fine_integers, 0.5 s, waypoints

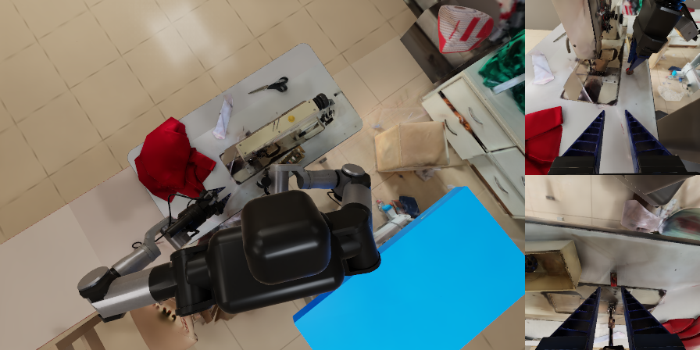R 257 -40 40, 16 8 -98, -50 87 -1, 34. L 217 139 95, 42 -73 -53, -86 -50 0, 35. Camera 145 2 1131, 10 -3 -99, -22 -98 1
25671,-4032,4037,-7632,28673,598,3443,21721,13902,9498,20721,-11902,11463,3526

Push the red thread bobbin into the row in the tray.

25406,-3793,2903,-7696,28721,612,3494,21721,13904,9491,20736,-11912,11450,3486
